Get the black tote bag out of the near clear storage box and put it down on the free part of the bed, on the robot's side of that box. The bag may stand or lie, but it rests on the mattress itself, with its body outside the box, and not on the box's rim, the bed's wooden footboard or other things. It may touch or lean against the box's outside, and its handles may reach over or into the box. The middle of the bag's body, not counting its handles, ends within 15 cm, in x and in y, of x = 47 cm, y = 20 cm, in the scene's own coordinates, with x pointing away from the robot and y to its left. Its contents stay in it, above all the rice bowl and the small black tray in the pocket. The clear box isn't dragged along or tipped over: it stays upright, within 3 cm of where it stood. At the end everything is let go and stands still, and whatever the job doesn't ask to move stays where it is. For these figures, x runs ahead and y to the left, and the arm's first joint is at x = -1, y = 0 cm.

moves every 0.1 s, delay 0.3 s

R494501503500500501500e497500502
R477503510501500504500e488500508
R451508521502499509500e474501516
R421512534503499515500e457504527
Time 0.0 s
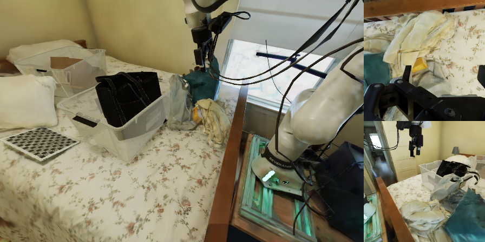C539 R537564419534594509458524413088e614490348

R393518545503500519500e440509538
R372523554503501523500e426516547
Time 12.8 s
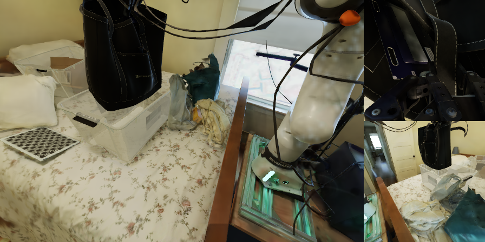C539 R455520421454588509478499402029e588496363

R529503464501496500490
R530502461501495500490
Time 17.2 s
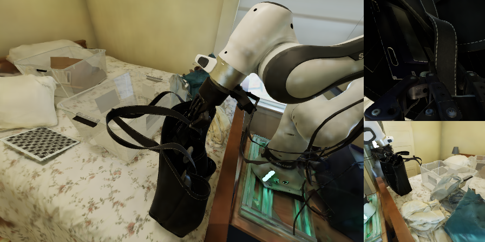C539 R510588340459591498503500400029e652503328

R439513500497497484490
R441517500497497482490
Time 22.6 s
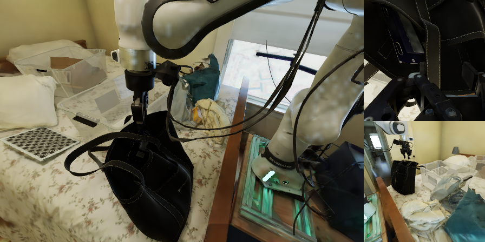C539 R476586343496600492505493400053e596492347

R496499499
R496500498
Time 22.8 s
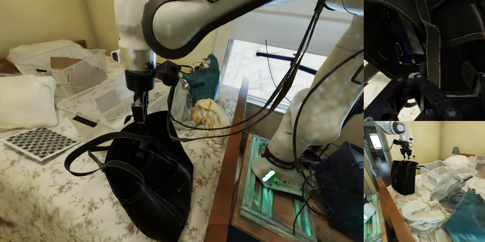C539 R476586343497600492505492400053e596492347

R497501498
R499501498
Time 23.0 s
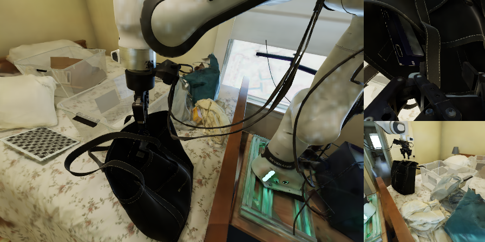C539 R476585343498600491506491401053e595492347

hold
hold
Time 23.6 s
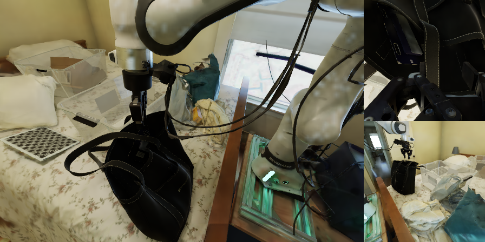C539 R475586342499600490506490401053e594493348

hold
hold
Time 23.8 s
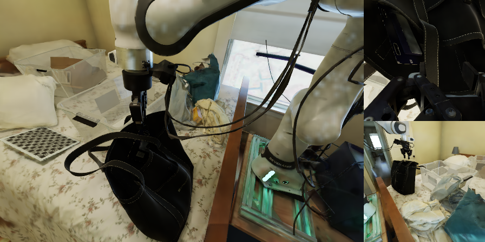C539 R475585343499600490506490401053e594493348

hold
hold
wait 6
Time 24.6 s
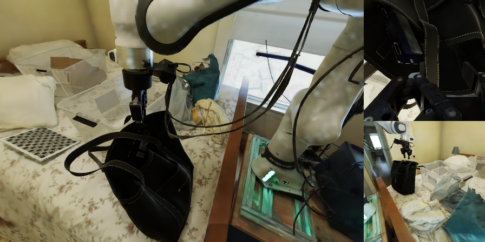C539 R475585343499600490506490401053e594493348

done
